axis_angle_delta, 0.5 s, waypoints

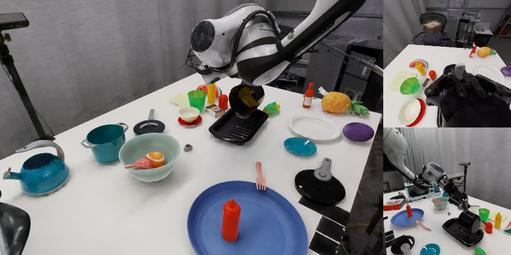R 690 -130 192, 9 -84 -53, -99 -12 1, 27. Camera 311 588 487, 56 -63 -53, -76 -65 -3

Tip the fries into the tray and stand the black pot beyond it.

position: -0.8 4.7 -0.8; rotation: -0.99 -0.13 0.01 21.0; gripper: 0.0
